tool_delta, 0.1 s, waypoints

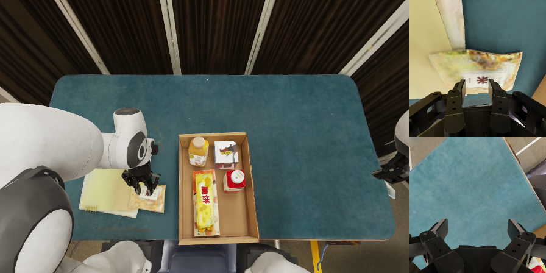R 463 549 145, 0 100 0, -59 0 -81, 85. L -215 828 104, 0 82 -57, 99 -7 -11, 35. Camera 870, 1 93 36, 100 -1 0

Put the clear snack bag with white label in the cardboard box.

R500500499500500499501 L520482497501498500501
